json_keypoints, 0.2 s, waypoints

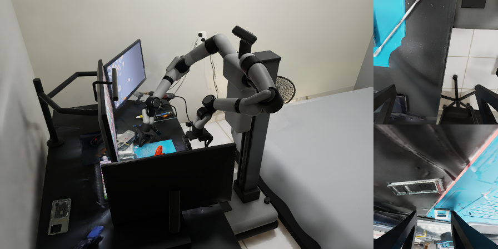R 545 -106 13, 49 11 -87, -25 97 -1, 38. L 310 187 135, 1 1 -100, -100 -3 -1, 89. Camera 765 1258 1070, -29 -77 -56, -94 35 0
{"right": {"points": [487.2, -119.7, 117.1, 552.7, -134.4, 13.5, 538.2, -78.2, 12.6]}, "left": {"points": [308.3, 185.4, 254.6, 254.9, 185.2, 134.0, 364.3, 188.0, 135.2]}}

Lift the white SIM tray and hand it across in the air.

{"right": {"points": [486.0, -117.9, 113.5, 550.1, -128.1, 9.2, 536.1, -77.1, 9.0]}}
